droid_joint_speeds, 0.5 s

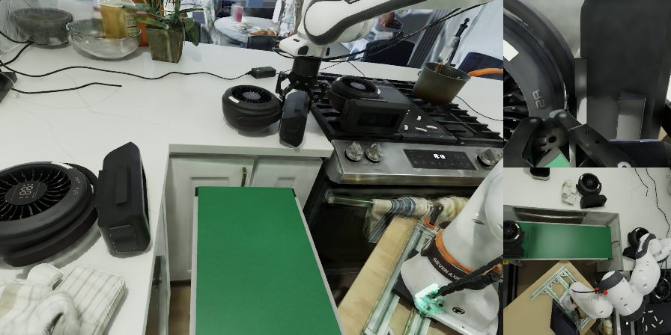R joints 1 3 -9 -119 2 121 -129, 546 -69 106, -2 0 -100, -87 -50 2, 77. Camera 180 637 486, 44 -64 -63, -74 -66 15

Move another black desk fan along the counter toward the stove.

[0.00, 0.01, 0.00, -0.01, 0.00, 0.02, 0.00, 0.59]
